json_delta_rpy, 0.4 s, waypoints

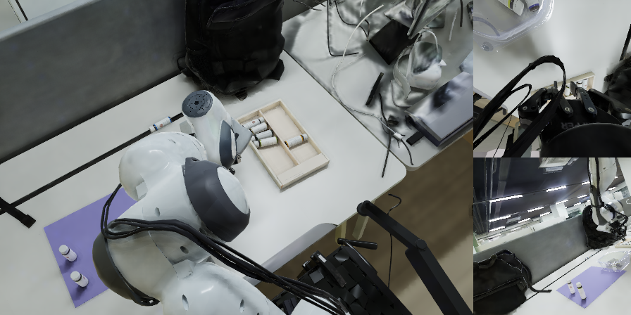R 542 -264 108, 5 -33 -94, 90 -39 19, 32. Camera 37 102 1117, 41 -30 -86, -59 -81 0

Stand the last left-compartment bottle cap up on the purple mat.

{"arm": {"position": {"x": 7.0, "y": -113.4, "z": -40.3}, "rotation": {"roll": -15.0, "pitch": 2.7, "yaw": -2.3}, "grip": 0.40}}
